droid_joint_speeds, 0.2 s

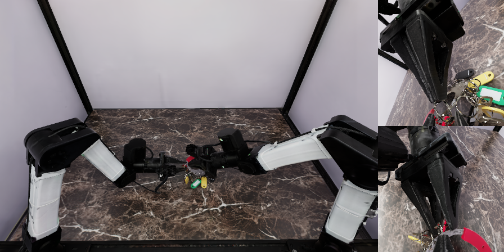R joints 50 102 49 21 -24 -29, 267 -10 92, 23 84 -49, 97 -14 21, 2. L joints -40 118 42 62 42 58, 275 22 74, 12 -98 -18, -69 5 -72, 19. Camera -171 2 656, 76 0 -65, -1 -100 0

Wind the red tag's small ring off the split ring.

[0.01, 0.00, 0.00, 0.01, 0.01, 0.01, 1.00, 0.02, 0.00, 0.01, -0.01, 0.02, 0.01, 0.80]
